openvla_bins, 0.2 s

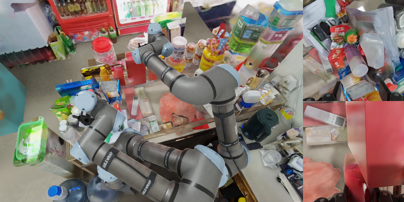R 7 -257 1230, -3 45 89, -27 -86 43, 36. L -277 23 924, -14 8 99, -94 -31 -11, 61. Camera 1097, 1 -52 -85

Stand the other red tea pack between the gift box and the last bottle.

127 125 131 128 128 128 0 128 128 128 128 128 128 177
